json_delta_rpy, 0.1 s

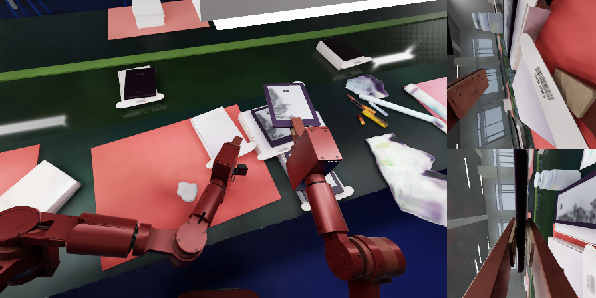R 679 -193 191, 100 3 -7, -7 -2 -100, 8. L 682 -58 61, 86 -38 -35, -32 13 -94, 74. Base. Head 0 60. Camera 402 -2 560, 50 -4 -87, -3 -100 3

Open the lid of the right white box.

{"right": {"grip": 0.00}, "left": {"position": {"x": 0.1, "y": -0.1, "z": 8.7}}}
